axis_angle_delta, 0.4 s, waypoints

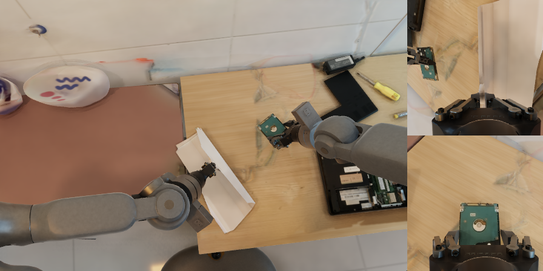R 485 -228 68, 36 22 -91, 55 -84 1, 68. L 388 -13 129, 43 -39 -81, -37 74 -56, 9. Camera 186 36 1085, 29 -3 -96, -12 -99 0

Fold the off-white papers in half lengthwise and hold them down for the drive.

right position: -7.7 7.1 0.6; rotation: 0.70 0.44 0.56 0.8; gripper: 2.7
left position: -2.6 3.6 -4.7; rotation: -0.93 -0.34 0.11 4.6; gripper: 0.0
